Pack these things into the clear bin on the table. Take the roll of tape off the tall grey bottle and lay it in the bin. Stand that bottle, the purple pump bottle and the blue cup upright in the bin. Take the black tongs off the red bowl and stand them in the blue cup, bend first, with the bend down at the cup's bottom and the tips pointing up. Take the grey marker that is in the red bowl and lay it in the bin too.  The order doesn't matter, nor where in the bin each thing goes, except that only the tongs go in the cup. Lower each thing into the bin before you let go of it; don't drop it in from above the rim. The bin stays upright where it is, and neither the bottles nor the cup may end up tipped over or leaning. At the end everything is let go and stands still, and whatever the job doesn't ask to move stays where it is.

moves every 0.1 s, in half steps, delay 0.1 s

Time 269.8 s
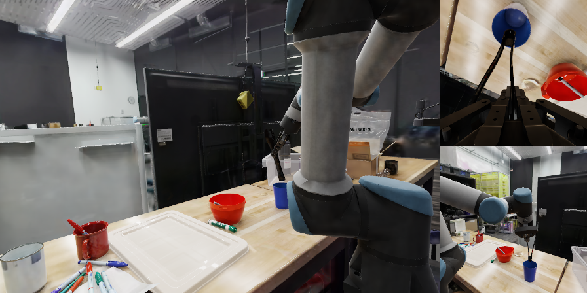C506 R553539465457586528465513407004

R500532500
R499534498
R499534498
R500534500
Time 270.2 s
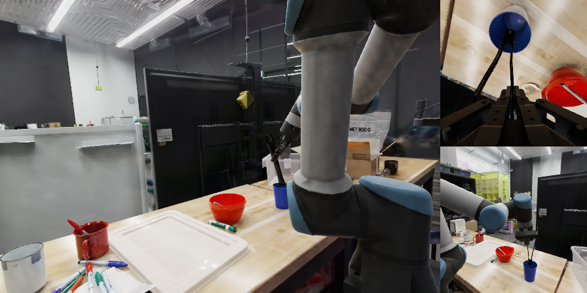C506 R553544465457586528465513407004

R500534500
R500534500
R499534498
R500534500
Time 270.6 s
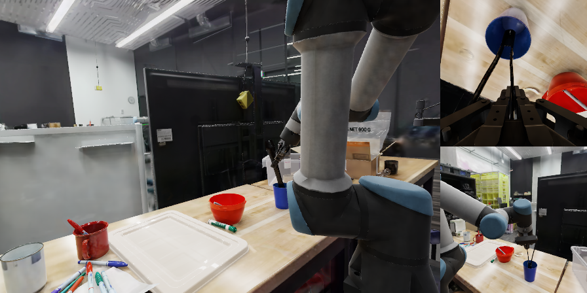C506 R553550465457586528465513407004

R499534498
R500534500
R499534498
R500534500
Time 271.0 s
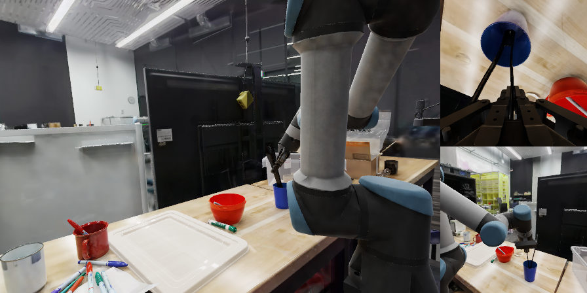C506 R553556465457586528465513407004

R499532498
R500530500
R499526498
R500522500
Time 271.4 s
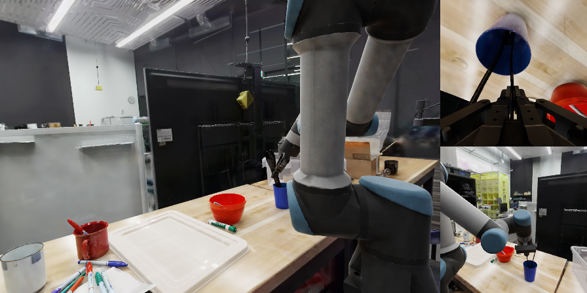C506 R553561465457586528465513407004

R499514498
R500510500
R499506498500500500526
R500504500500500500526
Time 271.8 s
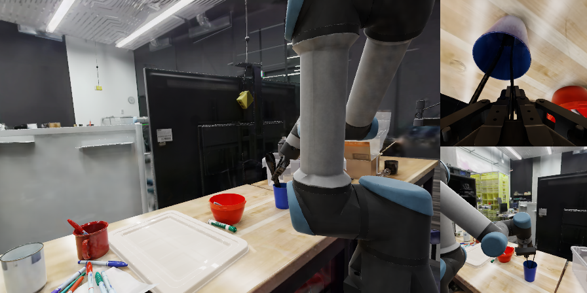C506 R553564465457586528465513407004

R499502498500500500525
R500500500500500500512
R503494497
R507488496
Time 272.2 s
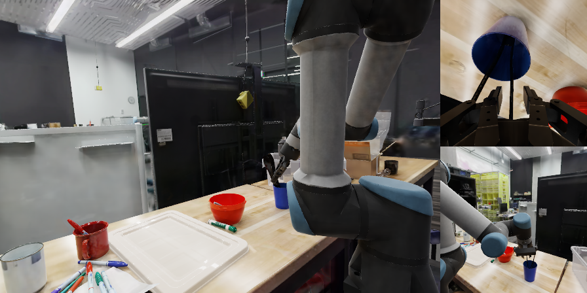C506 R553564465457586528465513407030

R516468491
R523450486
R529424472502496499500
R529410459501490497500
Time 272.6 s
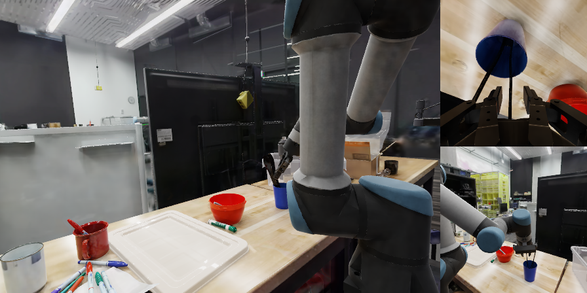C506 R556558463457586527466512407030

R513410441502478493500
R495422432501468489500
R479436429500462485500
R476440432500460485500
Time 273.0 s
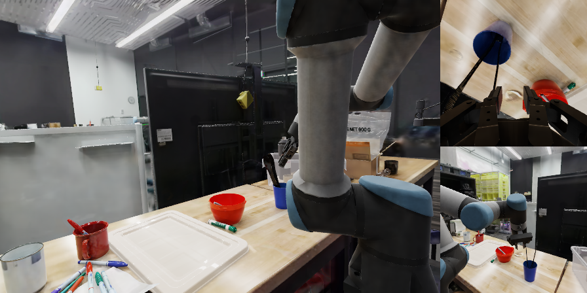C506 R558544452458588521480513403030

R478454444501468489500
R484464457501474491500
R493482477501488496500
R497490490501494497500
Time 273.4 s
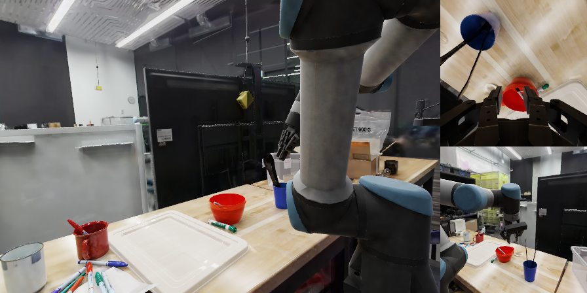C506 R554536442460591512500514401030

hold
hold
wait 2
R494502502499496498500
R477512507496486495500
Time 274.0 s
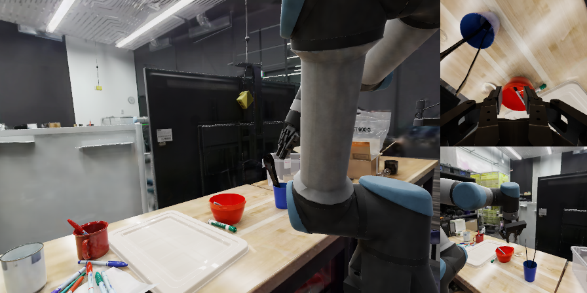C506 R554536441461591512502514401030

R450526516495472491500
R423544522496458487500
R396562523497448484500
R373576517496440480500
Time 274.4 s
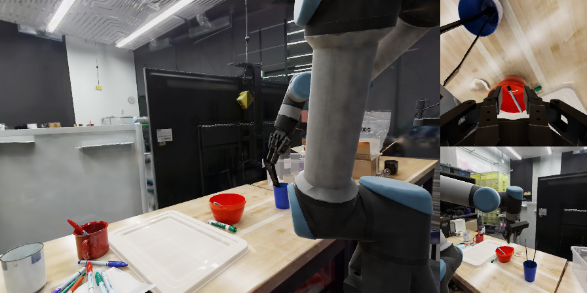C506 R544541444465594503521511403030

R355588506496436480500
R346596492498436480500
R348598479500440481500
R363590470503448482500
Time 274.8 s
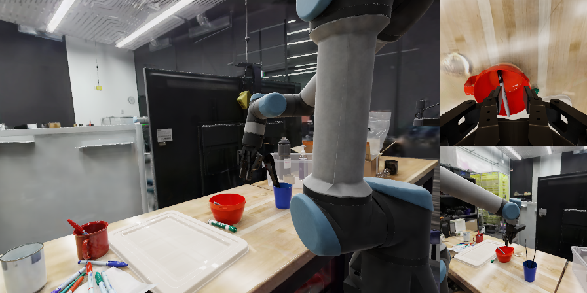C506 R518557444478597490558504419030

R392574469502460487500
R431550476501476491500
R469522489501490496500
R491506499
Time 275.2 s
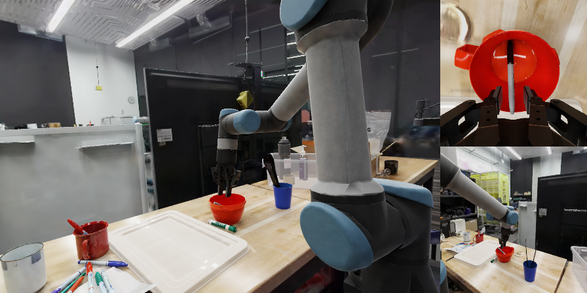C506 R500569439489598487575500434030

hold
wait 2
R498512501
R496524499
R497524497
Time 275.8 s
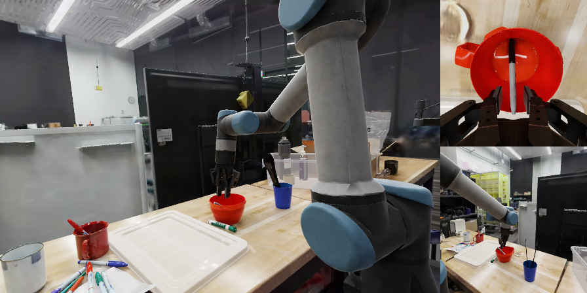C506 R499571439489599487576500435030

R496526495500498500500
R498528494
R498528494
R498526494
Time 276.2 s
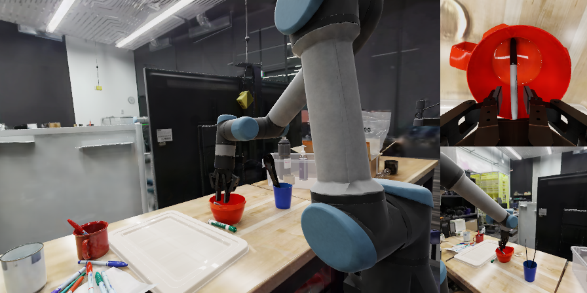C506 R498575439489599487576500435030

R498526494
R498526494
R500522494
R500516494
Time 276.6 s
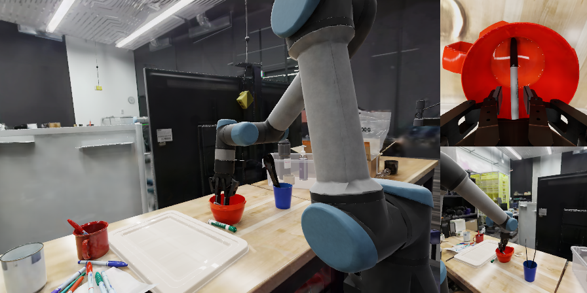C506 R498579438489599488576500435030

R501512496
R501508496498500501470
R501506496498500501470
R501504496500500500473
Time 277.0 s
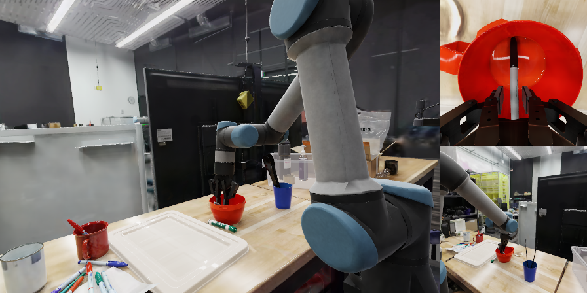C506 R498580438489599487576500435019

R501504497500500500489
R501498497500500500490
R501490497498500501490
R501470497497500499490
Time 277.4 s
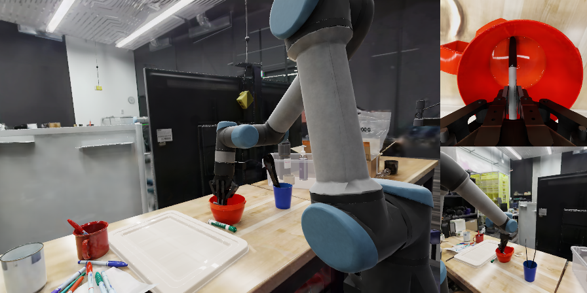C506 R498580438489599487576500436010

R500450500
R500422500
R500404500
R500390500
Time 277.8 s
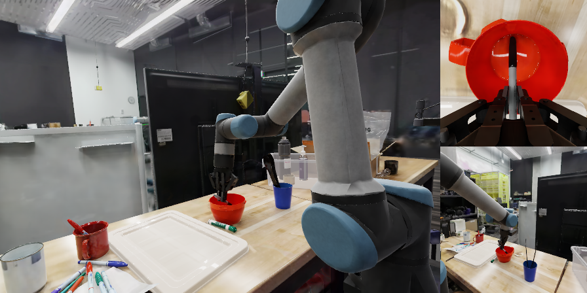C506 R498571437490598486576499436010

R499388503
R499408503
R501428502
R500462500
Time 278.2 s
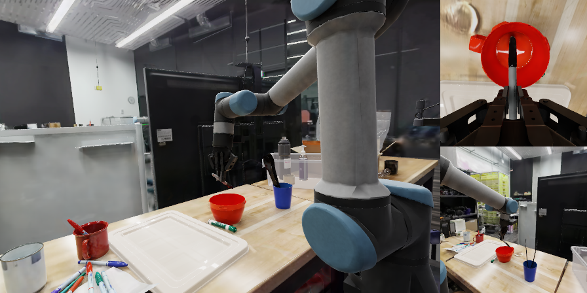C506 R498553438490598486576499436010

R500482500
R500496500
R500496500
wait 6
R509498522504500501490
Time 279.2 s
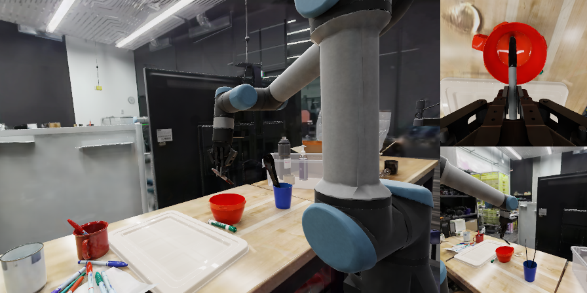C506 R498550438489599486576499436010

R536494581513500500490
R583486662522502497490
R644480735531502492490
R710474777538504486490
